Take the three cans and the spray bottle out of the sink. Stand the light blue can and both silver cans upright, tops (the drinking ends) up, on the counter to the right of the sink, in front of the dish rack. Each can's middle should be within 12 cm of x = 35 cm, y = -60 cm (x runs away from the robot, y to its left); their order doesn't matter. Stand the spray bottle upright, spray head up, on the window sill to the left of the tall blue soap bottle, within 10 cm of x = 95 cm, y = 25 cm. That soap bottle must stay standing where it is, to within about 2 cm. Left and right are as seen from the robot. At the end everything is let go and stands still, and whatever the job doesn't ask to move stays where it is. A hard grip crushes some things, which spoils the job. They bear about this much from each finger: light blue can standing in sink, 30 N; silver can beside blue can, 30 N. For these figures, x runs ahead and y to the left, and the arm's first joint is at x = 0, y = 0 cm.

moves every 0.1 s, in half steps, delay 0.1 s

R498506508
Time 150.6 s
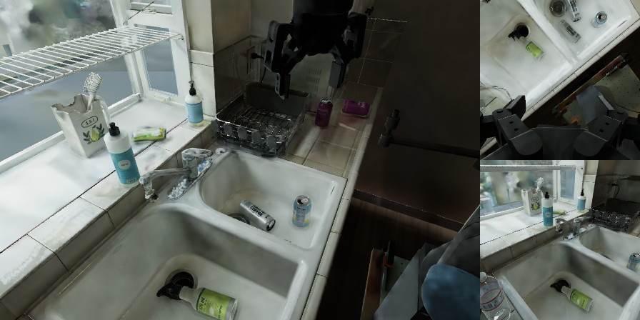C538 R527549349502600501593498537085

R490522526500502500500
R482546555500506500500
R475574584499510498500
R475600607499514498500
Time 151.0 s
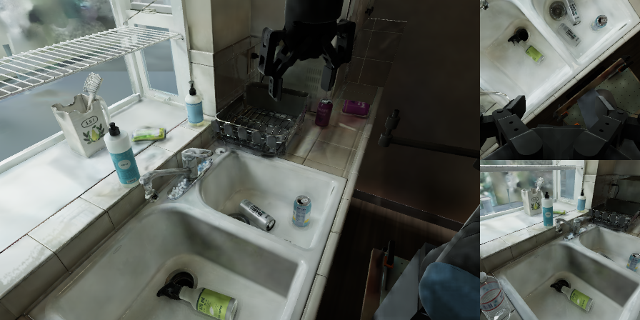C538 R524554355501600502594498535085

R479624621499516498500
R490644626499518498500
R504662628499518498500
R518676622497518497500
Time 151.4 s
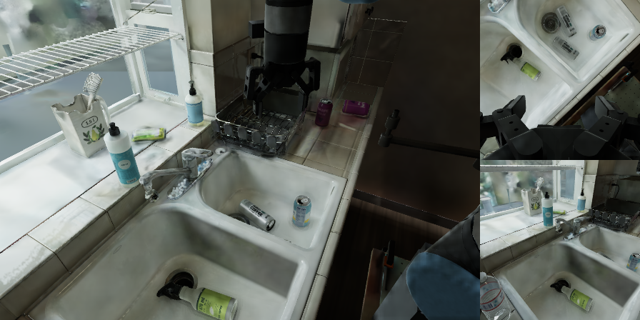C538 R520580381503600501597497523085

R532684610497518497500
R546684593497520497500
R556678573499520498500
R561668554499518498500
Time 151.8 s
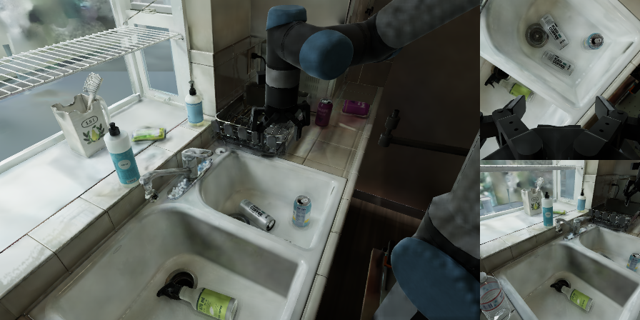C538 R527612400504600500599496511085

R562652537499516498500
R558632521496514499500
R551606511496512499500
R539580501496508499500
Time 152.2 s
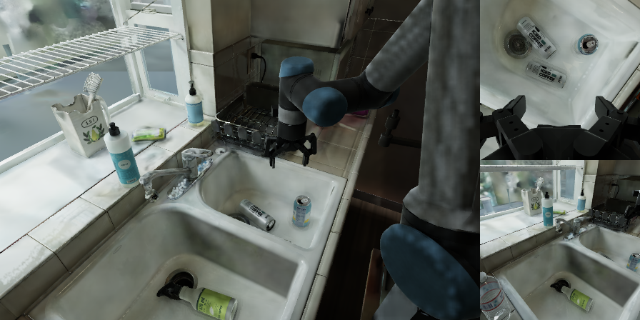C538 R537637406504600499600496502085

R526550497
R512524493
R506508493
R504504495
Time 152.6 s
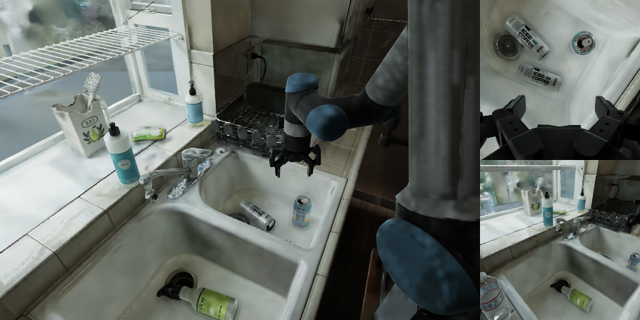C538 R540642406504600499600496500085

R504504495
R501502496
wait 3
R504512507500502500500
R514540531502506501500
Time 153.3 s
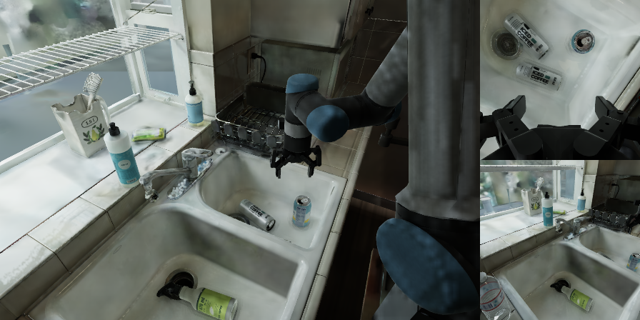C538 R540643406505600498600495500085

R528578560502510501500
R543614581502512499500
R554640585502512499500
R561654574502512499500
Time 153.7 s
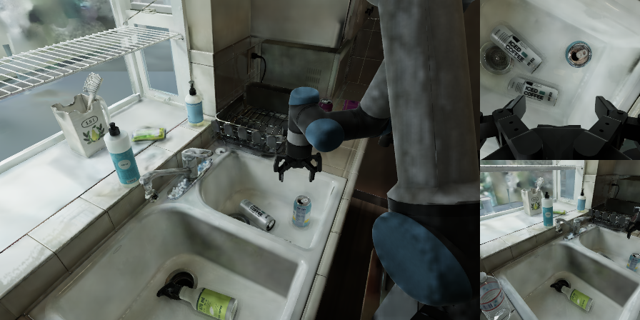C538 R547662418505600499600495493085

R562650558502512499500
R555626539502510499500
R537582521502508501500
R518536509
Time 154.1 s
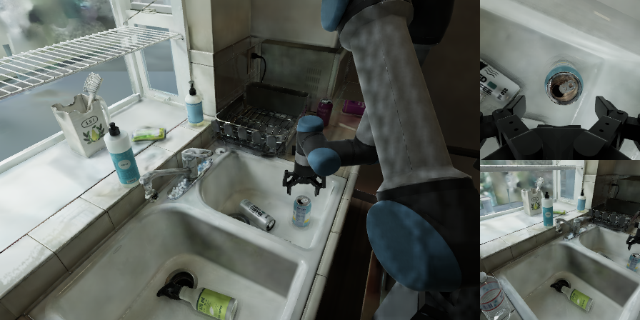C538 R557685426506600500599494487085

R505508506
R499500504
R499500504
hold
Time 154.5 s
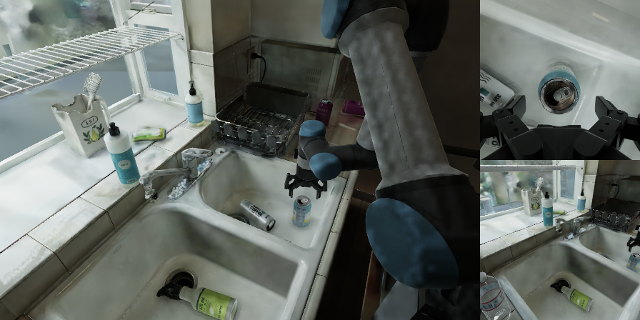C538 R558686426505600500599495486085

hold
R499528502498500499500
R502580501
R503600497496500499500
R502566494
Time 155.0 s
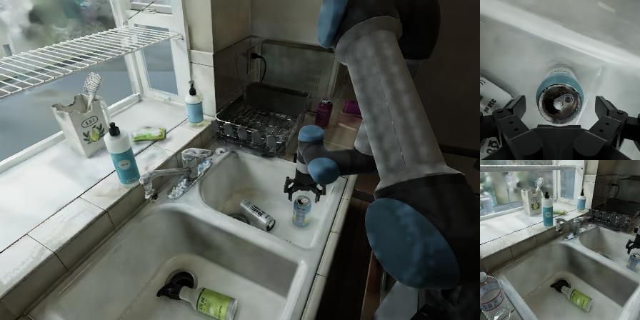C538 R558695426505600499599495486085

R501520498
hold
hold
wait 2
R500498500500500500476
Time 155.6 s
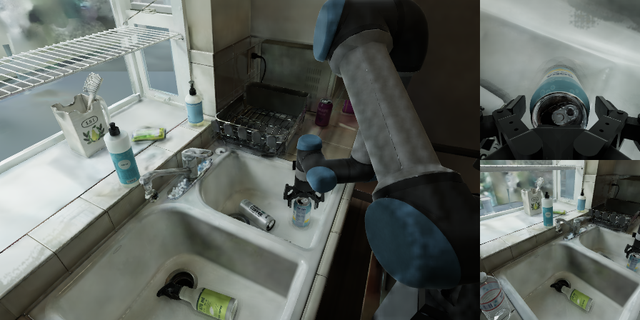C538 R558700426506600498599494486085

R500498500500500500476
R500498500500500500476
R500498500500500500492
hold
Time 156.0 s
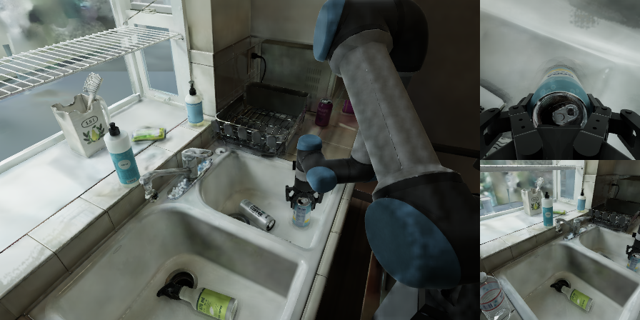C538 R558700426506600498599494486060

hold
R498488501502498499500
R493456504502496499500
R484412504505492497500
R477370501507490496500
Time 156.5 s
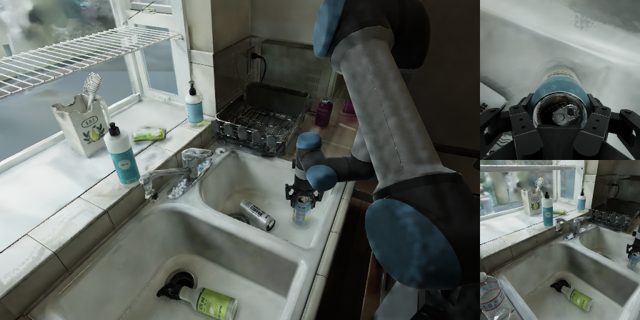C538 R557693426506600499599494488060

R471344492510488495500
R471328479510486495500
R473326465510486495500
R477334451510486495500
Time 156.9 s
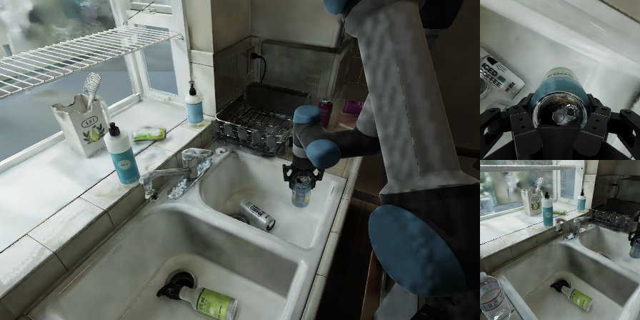C538 R552663423510599506599491496060

R481352444509488497500
R485378444509488497500
R489408451507490498500
R493444467505494497500
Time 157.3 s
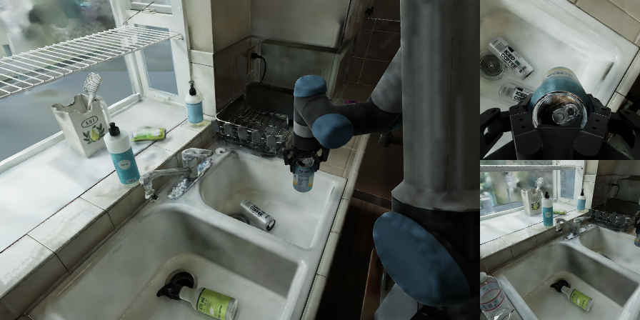C538 R550640413511599512599488502060

R498476485
R499496496
hold
hold
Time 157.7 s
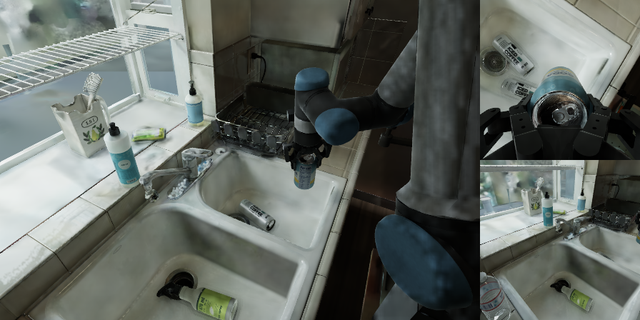C538 R549637411512598513599488503060

hold
R502500509
R504504537498500501500
R510508578496500501500
R521512621493500502500
R534514652493500504500
R550518675492500506500
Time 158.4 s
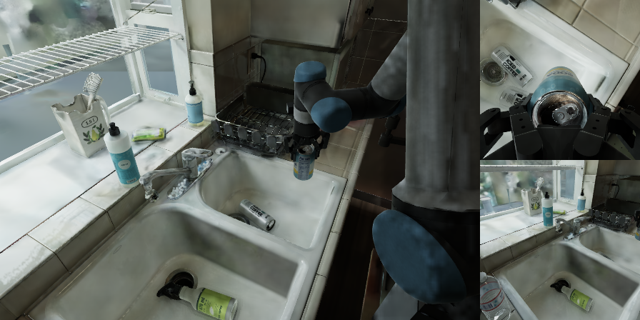C538 R552638427511599511599489504060

R569520689492500506500
R587522694490500505500
R603522689492500506500
R616524680491500508500
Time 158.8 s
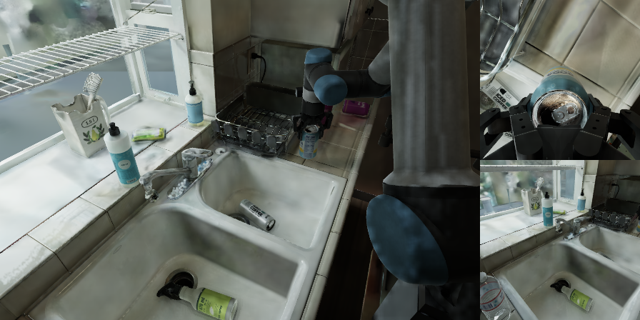C538 R565641461507600506600492504060

R623522661493500508500
R625522641493502508500
R618520616494502507500
R605518589496502505500
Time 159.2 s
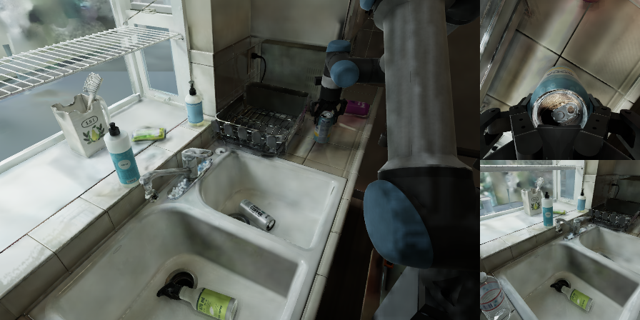C538 R589644493502600501600498504060

R581514564496500505500
R552510536
R525508516
R508506502
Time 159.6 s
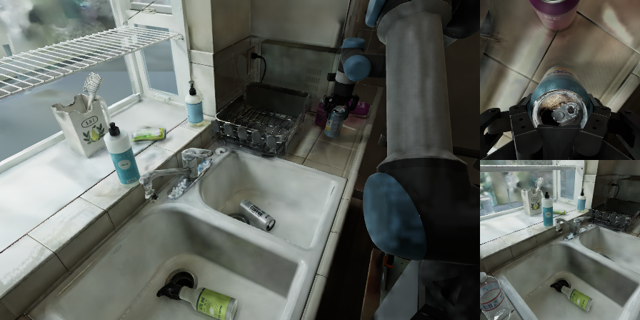C538 R600645502500600500600500504060

R504506499
R502506499
R502506499
hold
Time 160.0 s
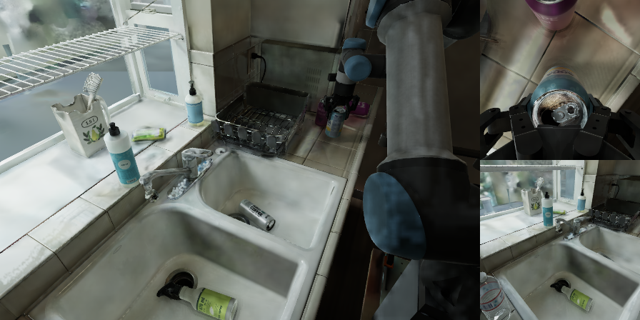C538 R600646501500600500600500504060

hold
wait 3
R500508500
R500526500
R499532502
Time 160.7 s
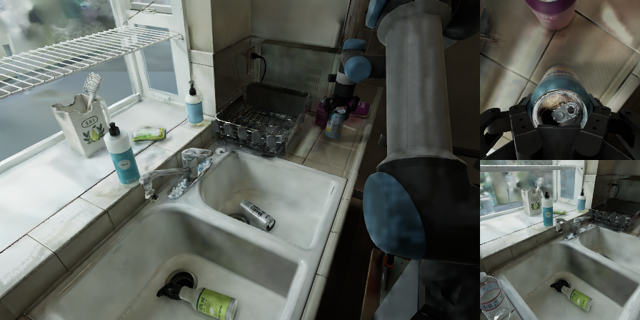C538 R600648501500600499600500504060

R499522502
R499506502
hold
hold
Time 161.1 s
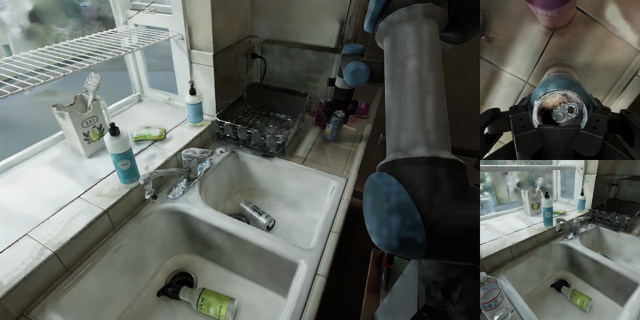C538 R600651502500600500600500504060

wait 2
R500500500500500500525
R500498500500500500525
R500498500500500500524
R500498500500500500510
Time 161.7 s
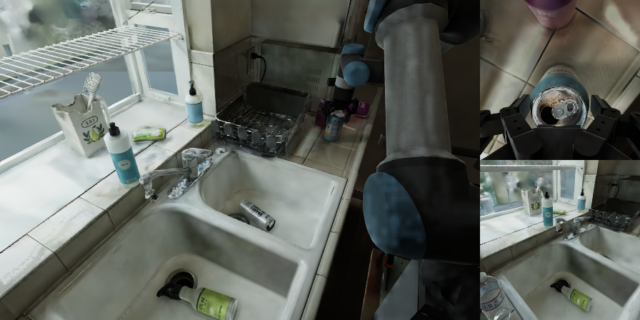C538 R600651502500600500600500504085

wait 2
R501496498
R500486492504498499500
R501472482510494501500
R502456471516492501500
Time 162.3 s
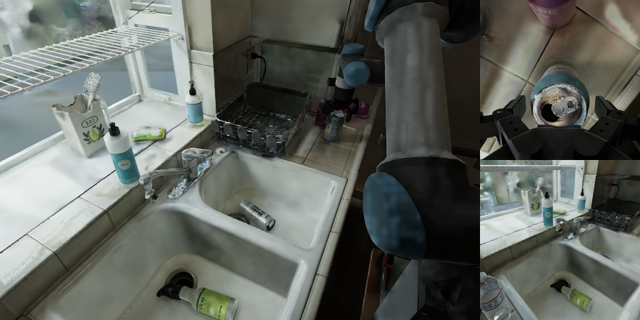C538 R600650500500600501600500505085

R503442461523490500500
R502430451525490499500
R500422437530486498500
R497416424530486498500
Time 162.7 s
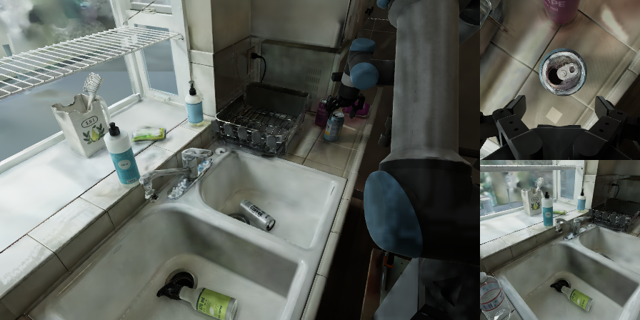C538 R600640492499599514599499511085

R493414410532484497500
R490412401533484495500
R485414394533484493500
R484416391531486493500
